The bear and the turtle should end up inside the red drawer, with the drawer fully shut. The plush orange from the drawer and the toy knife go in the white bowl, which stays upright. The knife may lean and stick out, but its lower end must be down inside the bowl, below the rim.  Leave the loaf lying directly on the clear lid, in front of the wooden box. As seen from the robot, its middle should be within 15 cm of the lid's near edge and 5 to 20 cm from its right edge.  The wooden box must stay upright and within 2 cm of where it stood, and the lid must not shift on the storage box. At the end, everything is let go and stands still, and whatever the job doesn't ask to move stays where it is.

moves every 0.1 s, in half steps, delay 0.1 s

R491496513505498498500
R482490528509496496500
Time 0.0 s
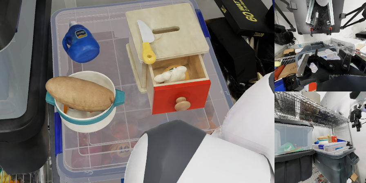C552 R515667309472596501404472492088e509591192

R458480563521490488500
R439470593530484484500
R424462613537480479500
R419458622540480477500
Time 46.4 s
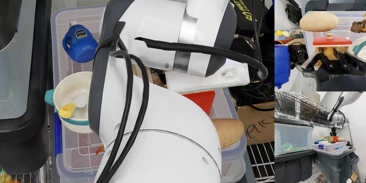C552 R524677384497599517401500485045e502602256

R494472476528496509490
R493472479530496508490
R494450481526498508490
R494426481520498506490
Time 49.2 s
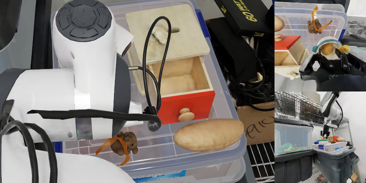C552 R479676377492593535402498482064e497593238

R507492506
R503498503
R502502499
R499506498
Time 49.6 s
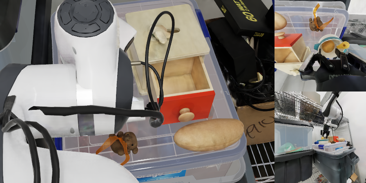C552 R480674378492593536401498483063e497593238

R499506498
R499504498
hold
hold
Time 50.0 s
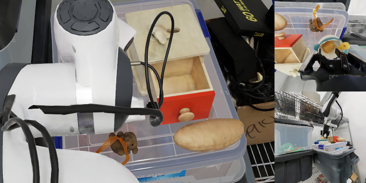C552 R480675378493593535401499483063e497594238

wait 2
R500484496
R503470492
R525464462497500499500
R546464431495500498500
R567474400493500499506
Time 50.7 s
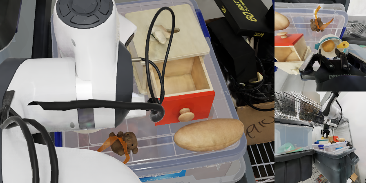C552 R481672377494594534401499483063e497593237

R578486377493498499506
R572508373493496499506
R560524376495494498500
R537534402496492502500
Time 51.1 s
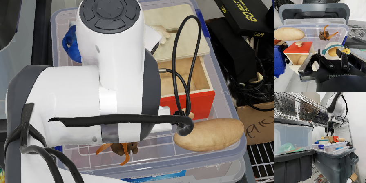C552 R492670365496595530401501486070e501590228

R517536426499492503500
R505526452501492502500
R500516471505492502500
R500508485507492501500
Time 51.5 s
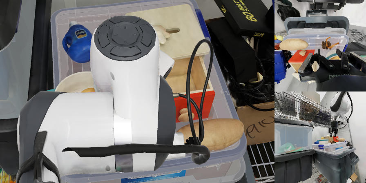C552 R496674356496597526401500486071e503589221

R500504489507492501500
R499502492507494501500
R499502492507494501500
R499502492505494502500
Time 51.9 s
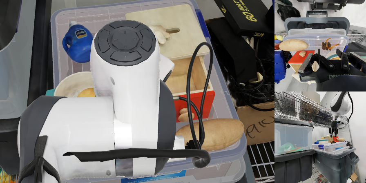C552 R496675355496596527401501485071e504589221

R499500492503496503500
R498498495
R497498497
R494500501
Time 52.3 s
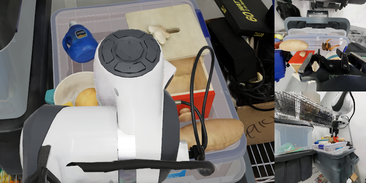C552 R496675354496596529402501483071e504589218

R495502504
R495502504
R498502505
R498502505
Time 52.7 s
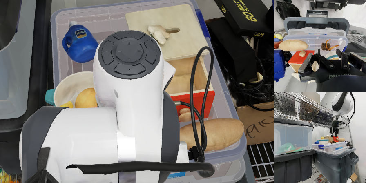C552 R496675353495596529402500482071e504589218

R498502505
R498502505
R498502505
R500502504
R500502504
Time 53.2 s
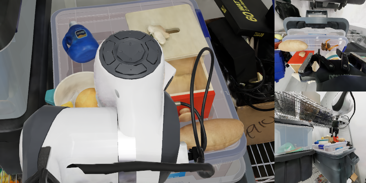C552 R496675353495596529401500483071e504589218

R500500504
R500498504
R500496504
R502496504
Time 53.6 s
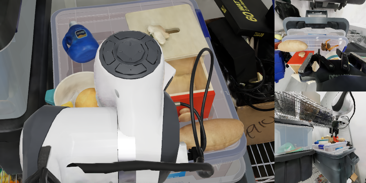C552 R496675354495596528401500483071e504589218

hold
hold
hold
hold
